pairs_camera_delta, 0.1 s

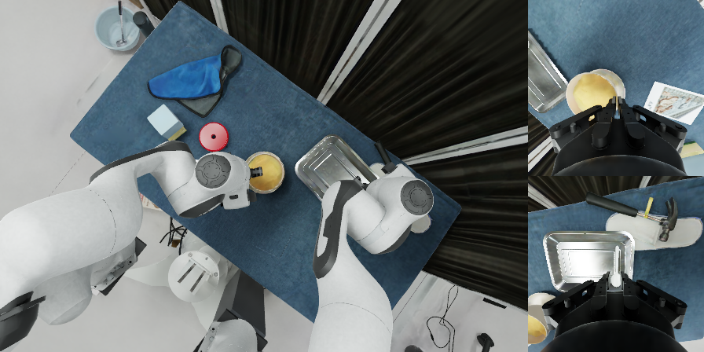R 292 58 933, -1 5 100, 69 73 -3, 21. L -55 -2 944, 14 2 99, -98 16 14, 4. Camera 1035, 2 -5 -100

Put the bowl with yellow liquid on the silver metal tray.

R: position x=+0 y=-1 z=+2 rotation rx=-0.1 ry=+0.0 rz=+0.3 grip=+1 | L: position x=-5 y=+2 z=-25 rotation rx=-0.1 ry=+0.2 rz=-0.3 grip=-4
